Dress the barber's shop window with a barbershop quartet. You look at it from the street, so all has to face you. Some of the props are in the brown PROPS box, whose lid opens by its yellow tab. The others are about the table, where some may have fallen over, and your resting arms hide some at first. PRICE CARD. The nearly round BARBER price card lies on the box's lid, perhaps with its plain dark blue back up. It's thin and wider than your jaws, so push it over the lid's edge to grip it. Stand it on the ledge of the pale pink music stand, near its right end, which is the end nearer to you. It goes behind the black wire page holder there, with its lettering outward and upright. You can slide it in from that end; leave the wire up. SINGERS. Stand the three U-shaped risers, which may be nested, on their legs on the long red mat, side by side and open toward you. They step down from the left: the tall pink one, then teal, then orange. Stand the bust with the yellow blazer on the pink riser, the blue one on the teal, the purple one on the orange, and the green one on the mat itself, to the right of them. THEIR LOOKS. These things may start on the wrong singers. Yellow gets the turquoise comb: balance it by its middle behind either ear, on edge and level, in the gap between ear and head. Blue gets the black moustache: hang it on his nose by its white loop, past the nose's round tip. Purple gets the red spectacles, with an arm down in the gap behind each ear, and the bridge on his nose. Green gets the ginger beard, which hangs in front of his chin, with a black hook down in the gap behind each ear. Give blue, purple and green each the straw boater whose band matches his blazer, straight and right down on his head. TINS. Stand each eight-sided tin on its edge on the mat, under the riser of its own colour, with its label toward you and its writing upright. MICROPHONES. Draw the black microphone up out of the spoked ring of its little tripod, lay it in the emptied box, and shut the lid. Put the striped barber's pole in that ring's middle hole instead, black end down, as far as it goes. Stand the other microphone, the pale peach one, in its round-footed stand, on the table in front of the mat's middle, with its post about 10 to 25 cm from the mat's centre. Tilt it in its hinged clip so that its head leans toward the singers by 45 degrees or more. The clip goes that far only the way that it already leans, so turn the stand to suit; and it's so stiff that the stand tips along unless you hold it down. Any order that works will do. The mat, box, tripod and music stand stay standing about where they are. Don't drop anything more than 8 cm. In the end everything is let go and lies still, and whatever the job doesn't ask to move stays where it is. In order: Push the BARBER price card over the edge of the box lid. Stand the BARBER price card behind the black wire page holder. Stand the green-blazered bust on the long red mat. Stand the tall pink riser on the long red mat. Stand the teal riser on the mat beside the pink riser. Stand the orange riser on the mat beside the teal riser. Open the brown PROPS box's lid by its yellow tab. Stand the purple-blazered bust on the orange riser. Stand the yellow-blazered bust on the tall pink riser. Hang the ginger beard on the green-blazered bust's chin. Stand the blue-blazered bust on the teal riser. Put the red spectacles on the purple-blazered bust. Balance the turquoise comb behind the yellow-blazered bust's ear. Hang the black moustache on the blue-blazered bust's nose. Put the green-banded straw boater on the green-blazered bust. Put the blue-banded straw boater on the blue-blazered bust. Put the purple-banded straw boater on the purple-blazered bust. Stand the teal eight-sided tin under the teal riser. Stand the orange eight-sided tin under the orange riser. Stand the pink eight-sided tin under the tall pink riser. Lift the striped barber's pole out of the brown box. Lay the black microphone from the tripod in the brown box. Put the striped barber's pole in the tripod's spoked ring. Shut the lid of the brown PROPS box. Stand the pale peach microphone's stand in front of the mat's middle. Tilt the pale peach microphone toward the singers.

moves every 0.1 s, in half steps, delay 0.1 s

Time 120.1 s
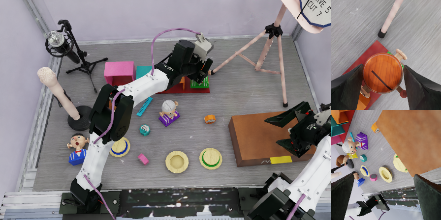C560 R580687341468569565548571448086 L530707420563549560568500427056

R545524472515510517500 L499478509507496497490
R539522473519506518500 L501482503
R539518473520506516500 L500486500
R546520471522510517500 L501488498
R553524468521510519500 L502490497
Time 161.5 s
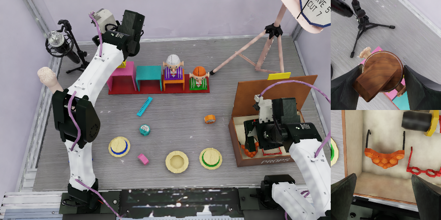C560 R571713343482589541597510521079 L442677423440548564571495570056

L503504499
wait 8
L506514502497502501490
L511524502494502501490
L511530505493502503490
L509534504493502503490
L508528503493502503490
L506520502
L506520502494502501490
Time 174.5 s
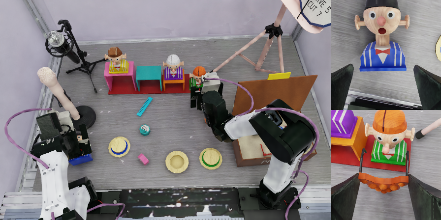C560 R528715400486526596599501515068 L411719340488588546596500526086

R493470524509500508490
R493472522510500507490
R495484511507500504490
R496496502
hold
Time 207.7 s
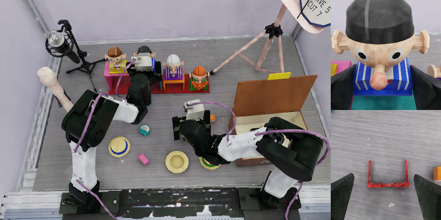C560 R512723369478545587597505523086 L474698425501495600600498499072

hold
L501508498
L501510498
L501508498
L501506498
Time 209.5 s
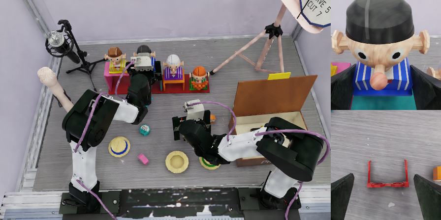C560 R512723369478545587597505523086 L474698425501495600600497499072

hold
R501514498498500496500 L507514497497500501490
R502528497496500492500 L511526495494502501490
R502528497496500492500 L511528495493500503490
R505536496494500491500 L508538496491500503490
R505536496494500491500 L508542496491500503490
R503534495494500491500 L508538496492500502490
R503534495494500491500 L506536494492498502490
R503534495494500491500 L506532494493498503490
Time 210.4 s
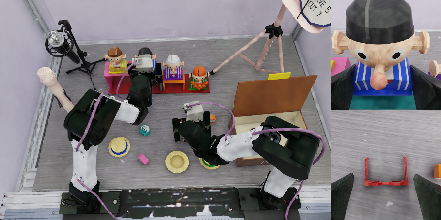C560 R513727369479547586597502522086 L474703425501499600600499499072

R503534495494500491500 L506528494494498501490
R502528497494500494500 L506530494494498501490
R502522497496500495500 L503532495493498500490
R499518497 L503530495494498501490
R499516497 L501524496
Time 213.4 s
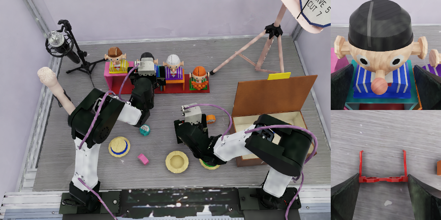C560 R513731368481550584597499523067 L476706424501500600600499499085

R503502499500500500460 L498512499493500503500
L498512499493500503500
L498512499493500503500
L498508499
L499490480
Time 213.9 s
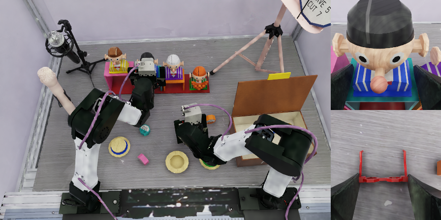C560 R513731368481550584597499523067 L475707424501502600600500499085

L500472461
R499484502502500504490 L499462434
R496470502504500508490 L498450417
R490442515507502512490 L488466425501510503500
R487418527509502516490 L474486439496520507500
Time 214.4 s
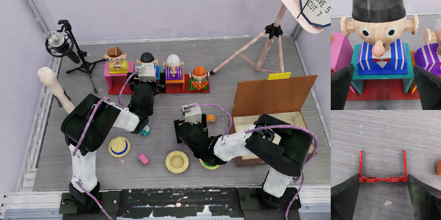C560 R513730369480549585597500523067 L476706414503506600600502497085

R486418529507504514490 L469498460494520508500
R485416540503504509490 L474510471491526511500
R489422545498504503490 L481516478491530511500
R492424552496506499490 L486522474488536511500
R498444535495504497490 L493514481492530509500
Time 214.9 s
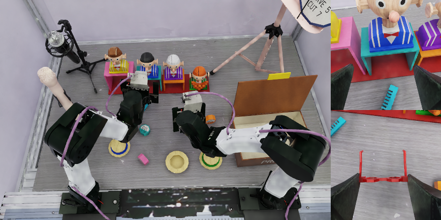C560 R509715376479544587598508520067 L470708405513513598599505486085

R498446532495502497490 L498512477492532509500
R499448533492502494490 L500514471491534506500
R498434547493504496490 L492522461488536507500
R494422559494508498490 L490526454487538506500
R495432557492506494490 L494524448487540506500
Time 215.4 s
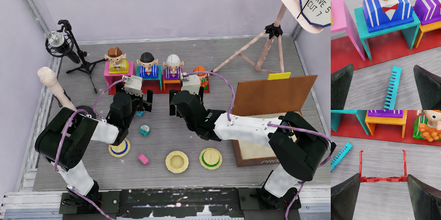C560 R507700387482543588598512515067 L467715399529524593595505469085

R498450554487506491490 L499524444488542504500
R499462555485506490490 L503526456492534502500
R499466555485506490490 L507526471496528502500
R498464554487506491490 L509530482499520502500
R497462558486508493490 L508520491502514501500
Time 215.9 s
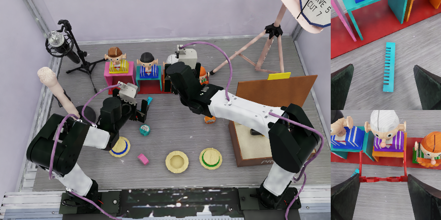C560 R504687400486545588599512509067 L466721391543532584589502454085

R497464558486508493490 L504508498504510501500
R499468555486508493490 L502492504508508498500
R505488532486506493490 L500484507511506498500
R505504525486504493490 L500486507510504499500
R504514522484504492490 L501488506509504501500
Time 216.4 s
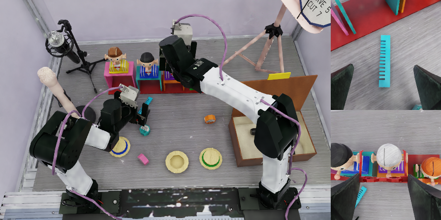C560 R502678411491548587599512504067 L466723390545533583588501452085

R500510532486504493490 L499492504507504500500
R503508528487504494490 L501494503504502501500
R506518513487504494490 L499498502
R507524500490502493490
R505528496490500493490
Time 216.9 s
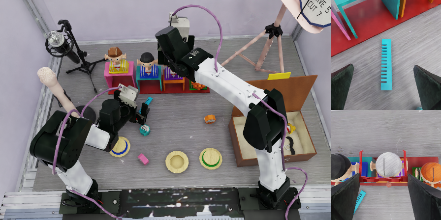C560 R502679417494552585600510501067 L466722391546530583587503451085

R504528498492500494490
R504530498492500494490
R502534497490500493490
R504528498492500494490
R504524498492500494490
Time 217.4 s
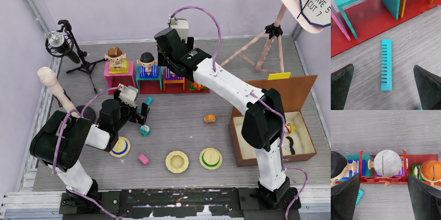C560 R502682417495554584600508501067 L466722391547530583587503450085

R504516498495500497490
R504512498
R504510498
R504510498
R504508498
R504508498
R504508498
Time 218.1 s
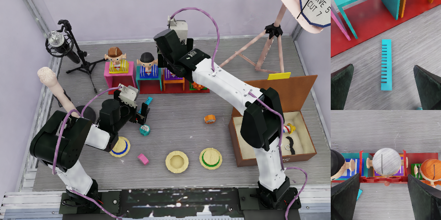C560 R502683417495555583600507501067 L466722391547530583587503450085

R504508498
R503506499
R501504498
R501504498
R500504500
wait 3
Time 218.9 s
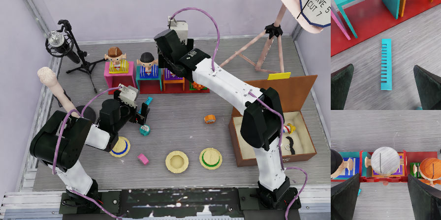C560 R502684416496556583600506501067 L466722391546531583587503450085

hold
hold
hold
R500510500498500499490 L499516497496500502460
R500518500497500498490 L499532494491500503460
R500520500 L499534494491500503465
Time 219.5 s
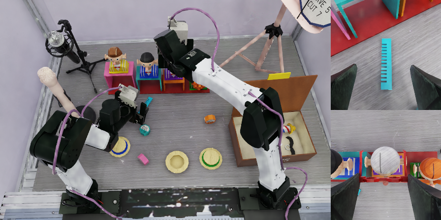C560 R502685417496556583600506501067 L466723391546531583587503450048

R500526500495500497490 L501542491488502504493
R500528500495500497490 L504538491489502505500
R500524500 L503530492491502503500
R501524498495500497490 L502526494493502503500
R501522498 L503524495493502503500
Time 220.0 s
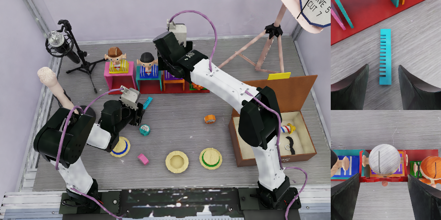C560 R502688417497558581600504501067 L466727390546536581587502450041

R501522498495500497490 L503524495494502501500
R501518498 L502518497
R501514498 L503518495496500502500
R501506498 L503518495496500502500
L503518495
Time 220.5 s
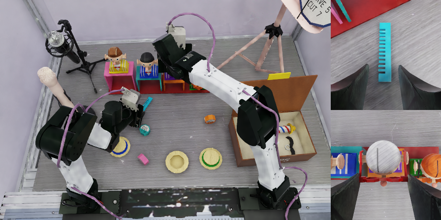C560 R502692416498560580600503501067 L465730389545539580587501450041

L503518495
L504512498
L504508498
L504506498
L504506498
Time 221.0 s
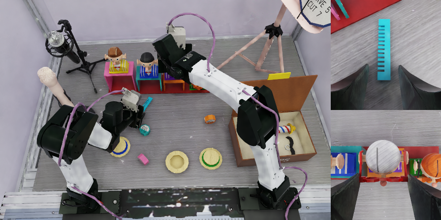C560 R502692416498560580600503501067 L465732388545541579587501450041

L503504499
hold
hold
hold
R499504502
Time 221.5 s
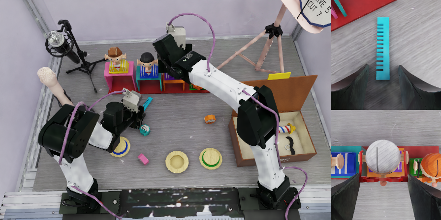C560 R502692416498560580600503501067 L466733388545541579587501450041

R499510502498500499490
R499516502
R499522502497500498490
R499526502
R498530503495500497490
R498524503
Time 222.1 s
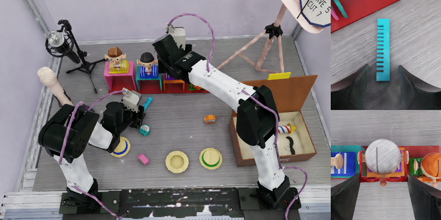C560 R502693416498561579600502501067 L466732388545540579587501450041

R498518503
R499508502
hold
hold
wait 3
R499500502500500500521
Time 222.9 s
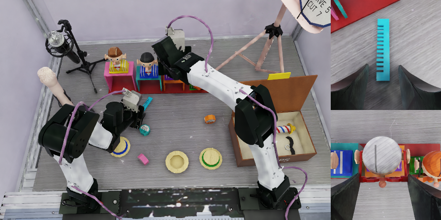C560 R502696416499562578600501501067 L466732388545540579587501450041

R499500502500500500521
R499500502500500500520
hold
hold
R499496502
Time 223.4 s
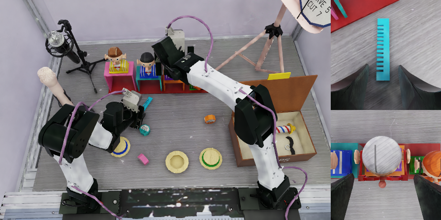C560 R502696416499562578600501501086 L466732388545540579587501450041

R499496502
R499494502
R499494502
R499496502
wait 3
L500500500500500500460
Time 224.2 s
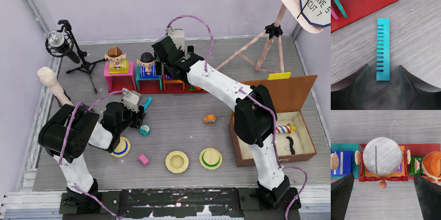C560 R502696417499562578600501501086 L466732388545540579587501450041

L500500500500500500460
L500500500500500500471
L500500500500500500483
L500500500500500500483
L500500500500500500483
R502470497505500503500
R506440494509500508500
R506430494512500511500
R516410477512500511500 L502488501503500499490
R525390459514502512500 L502476504507500497490
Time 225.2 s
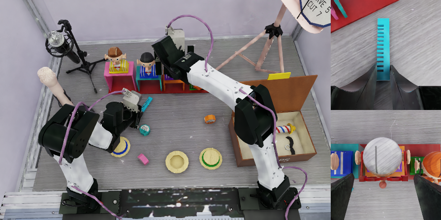C560 R502694417498562579600502501086 L466732388545540579587501450018

R532384445513502513500 L503468507509500497490
R543404428509502508500 L501446506514498497490
R553434417502502504500 L499424504520498499490
R557460408497502498500 L498408503523496501490
R541480429495502497500 L496430502518496502490
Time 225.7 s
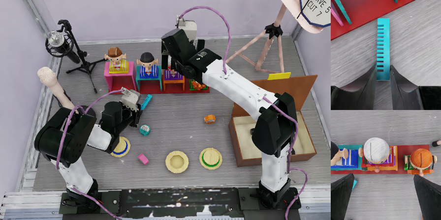C560 R508678409495557582600508500086 L466726389545535582587503451018

R544480431495502497500 L488440492514492512490
R551480428495504497500 L480448484510488521490
R565484414493504493500 L475436476513486528490
R552480429496502495500 L478446486512488522490
R556476431496502495500 L475456488508486524490
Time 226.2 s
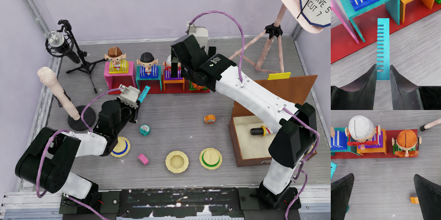C560 R517674396496561579600507499086 L465709387540525588588515456018

R562482433494504494500 L471470490504482527490
R573494424491504492500 L473458487506480531490
R561496437493504493500 L479452496510484524490
R566494438492504494500 L479442503512484525490
R570496439490502493500 L479438510511482527490
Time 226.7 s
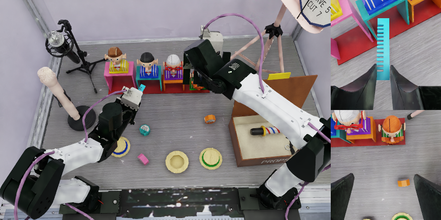C560 R526670386498563578600506498086 L462705384530528591588528463018

R582506428487502491500 L482426509513480528490
R568506442488502492500 L486432510513484521490
R569506443488500492500 L485436512512482522490
R571512444488498492500 L482442512511480527490
R586520437483498489500 L486434514512480529490
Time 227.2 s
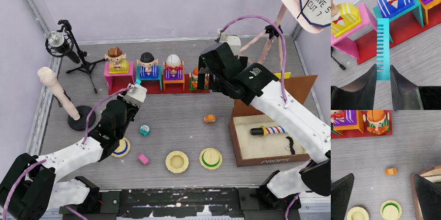C560 R536668379500566575600505496086 L461698384520527594586540470018

R567518446487498491500 L488440514512484522490
R568514449487496491500 L486442517510482524490
R569522450485494490500 L486446517509482526490
R586532444480494487500 L492442519509480530490
R568526452485494487500 L493448517509484523490
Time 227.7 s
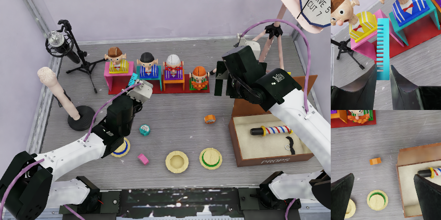C560 R549669372503570571600502493086 L460691386509524597582554479018

R566526452485492490500 L491450518508482524490
R566532455483490489500 L488452518508482527490
R580542453480490487500 L492446523509480530490
R563534460483492489500 L494450520509484523490
R558534460485488490500 L493450522509484523490
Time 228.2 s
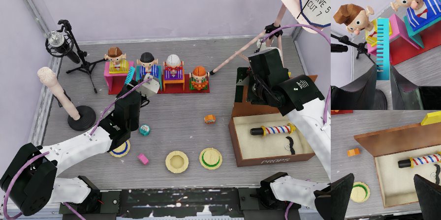C560 R566672365509575565599498490086 L460685389497520598573568488018

R560540461483488489500 L492448523508484524490
R576548459481488489500 L495442528510482528490
R557540466485490490500 L499446523510486521490
R553540468484486492500 L496448524510484521490
R552544470484484492500 L491444528512482522490
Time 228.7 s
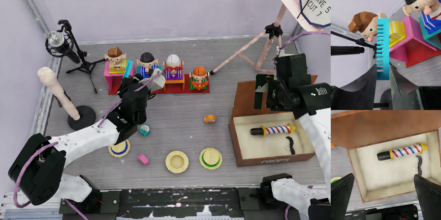C560 R578676361512579560599493489086 L459682393488518598563578493018

R568554466482486491500 L493438536512480525490
R551544471487488491500 L493444529512484518490
R546544475488484492500 L491444528511484519490
R547544481491482492500 L489444531513484521490
R565554479488486492500 L490440539513482523490
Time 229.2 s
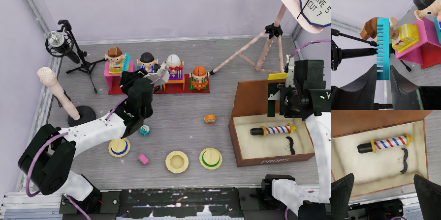C560 R590682356514584553599489491086 L459678397479513597550586499018

R548542486493488493500 L493448532512486518490
R543542490496484492500 L486446532511484519490
R544546491496482492500 L482442534513482521490
R559558487494486491500 L481440543513480523490
R547546491496488492500 L485448533512484518490
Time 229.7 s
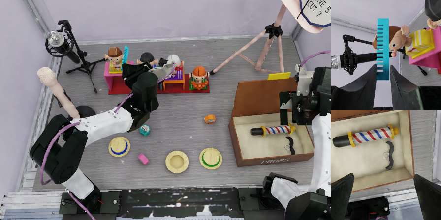C560 R602690352517587546598485492086 L460674403472506596537593504018

R541550493499486494500 L483450537510484521490
R538554494501484496500 L480446537512484522490
R539562488499486497500 L480442544513482523490
R529546493501488496500 L481452533512486518490
R519538501503486495500 L482462531509486518490
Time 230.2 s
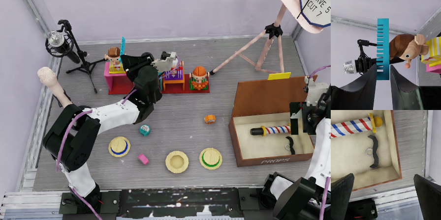C560 R612700347520589542598482492086 L458671410464498593519598509018

R515536503505486496500 L482468531507488519490
R514540500503488499500 L482472534507486519490
R510532499503490499500 L484476528506488516490
R503520507504490501500 L488480518505492511490
R496516507504490501500 L491480511505496503490
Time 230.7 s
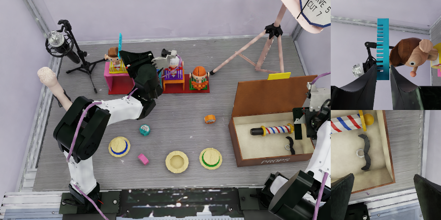C560 R615704346520588543598481494086 L457672414460494592507599509018

R494516506504490501500 L492482509504496501490
R492516502502492501500 L492490509
R492516502502492501500 L493496510502496501490
R492510502 L493502510499496502490
R496504502 L492498509
